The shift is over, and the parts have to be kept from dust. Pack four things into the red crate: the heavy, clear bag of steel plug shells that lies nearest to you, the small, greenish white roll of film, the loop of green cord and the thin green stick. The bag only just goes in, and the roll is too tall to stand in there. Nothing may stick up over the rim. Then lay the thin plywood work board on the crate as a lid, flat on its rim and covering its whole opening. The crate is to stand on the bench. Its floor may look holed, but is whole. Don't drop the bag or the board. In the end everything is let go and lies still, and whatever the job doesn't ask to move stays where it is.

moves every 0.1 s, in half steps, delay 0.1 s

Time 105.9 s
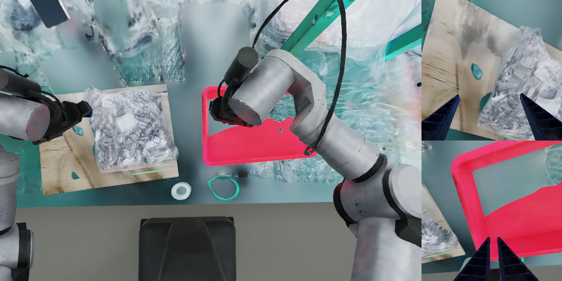C582 R528679275491600500598509481012e580602234 L428689273502599511581492558088e414630206

R451512515499534516500 L495504497492468487500
R454510515499532516500 L501504496493466486500
R454510515499532516500 L502502497493466486500
R455512516499532516500 L502504497491466484495e484490499
R454512515499532516500 L502504497492466483495e479486495
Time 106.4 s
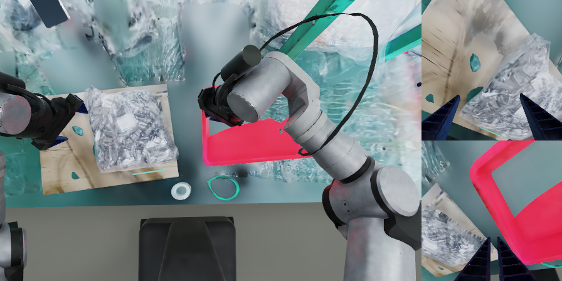C582 R516682279477597504585522452011e577606233 L429689272513599506558487581086e412628206

R454510515500534517500 L495504497492468487495
R454510515500532517500 L501506496493466486500
R452510513499530516500 L503506495493466486500
R452510513499532516500 L502506494493466486500e483496486
R454512515500532514495 L502504497492466483500e478492485
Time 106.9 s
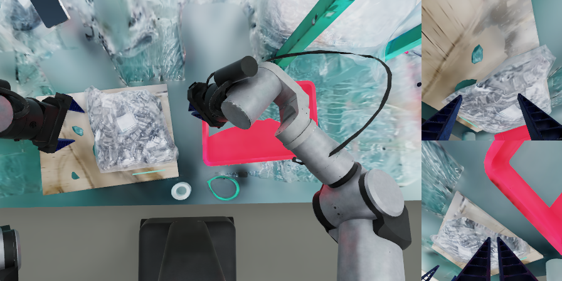C582 R504684283465593512563533429011e575612231 L429690272525597506528487595081e410628205

R453512512500532514495 L495506494493468486500
R453508512499530516500e484534482 L499506494493470486495
R463506509500524514500e485530483 L501504496493474488495
R470506509499520512500 L502504497494478491500
R482502505501510506500 L501502498499488494500e485494490
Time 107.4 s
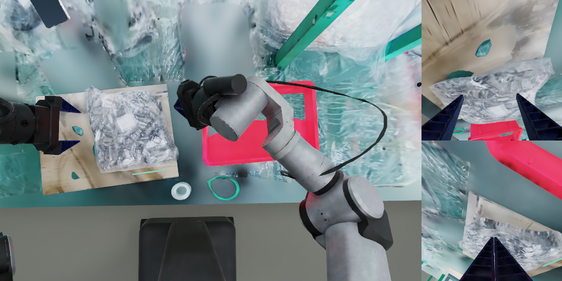C582 R494687287459588522537538416003e572619227 L429691271534594508500491600077e407628202

R483502503499508504496 L501502498499490494500e482492490
R485502504499510504500 L498504496497490498500
R485504504501510506500 L502504497498492496500
R488504504501508506500 L502502497498492496500
R486502503499506504500 L501502498498490496500
